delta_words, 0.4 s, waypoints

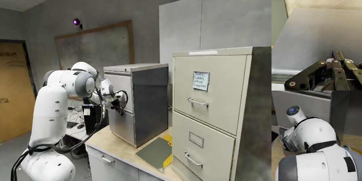R -147 470 1109, 30 92 27, -68 1 74, 0. Camera 760, -1 24 97, 100 5 0

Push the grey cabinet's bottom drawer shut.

R left 38 up 31 near 34 tipleft 1 open 53
